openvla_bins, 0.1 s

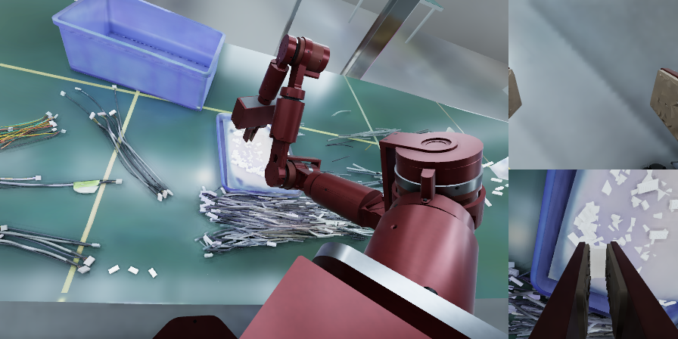R -18 -100 741, -31 57 76, 83 -23 51, 8. L -731 502 385, -64 14 75, 62 -48 62, 74. Base. Head -52 62. Camera 654, 31 -56 -77

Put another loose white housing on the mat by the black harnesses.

128 128 128 128 128 128 0 128 128 128 128 128 128 255 128 128 128 128 128
